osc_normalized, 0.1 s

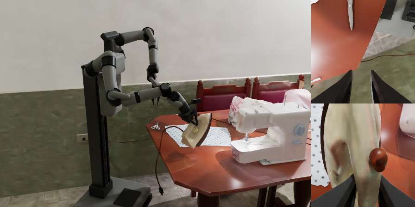R 617 -212 165, 55 17 -82, 70 -64 33, 26. L 266 126 125, 0 -1 -100, -99 -15 0, 25. Camera 905 -1661 818, -32 88 -34, 94 34 0

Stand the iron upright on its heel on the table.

[-0.008, -0.025, -0.005, 0.024, -0.014, -0.028, 1.00, 0.000, 0.000, 0.000, 0.000, 0.000, 0.000, 0.41]
